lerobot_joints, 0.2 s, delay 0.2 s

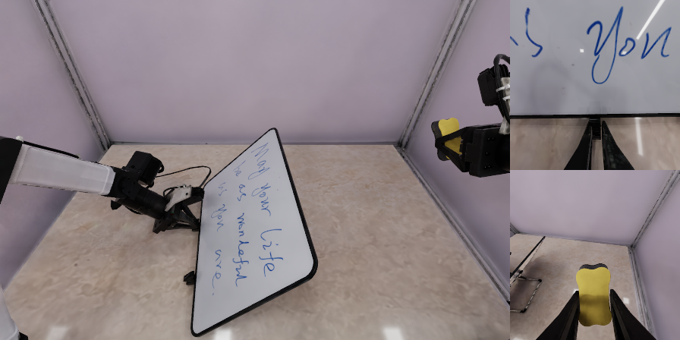R joints 18 49 65 -43 7 3, 276 -329 335, 88 17 -45, 19 -98 1, 37. L joints -18 111 62 -18 41 58, 345 170 32, 7 -71 -70, -100 -10 0, 13. Camera -86 2 583, 76 0 -65, 0 -100 -1
{"right_j1.pos": 18.4, "right_j2.pos": 48.7, "right_j3.pos": 65.2, "right_j4.pos": -42.8, "right_j5.pos": 6.9, "right_j6.pos": 2.9, "right_grip.pos": 39, "left_j1.pos": -18.2, "left_j2.pos": 111.1, "left_j3.pos": 62.0, "left_j4.pos": -17.8, "left_j5.pos": 41.0, "left_j6.pos": 57.6, "left_grip.pos": 14}

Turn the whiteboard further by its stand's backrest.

{"right_j1.pos": 18.4, "right_j2.pos": 48.7, "right_j3.pos": 65.2, "right_j4.pos": -42.8, "right_j5.pos": 6.9, "right_j6.pos": 2.9, "right_grip.pos": 0, "left_j1.pos": -22.8, "left_j2.pos": 104.5, "left_j3.pos": 52.5, "left_j4.pos": -6.3, "left_j5.pos": 32.5, "left_j6.pos": 40.5, "left_grip.pos": 0}
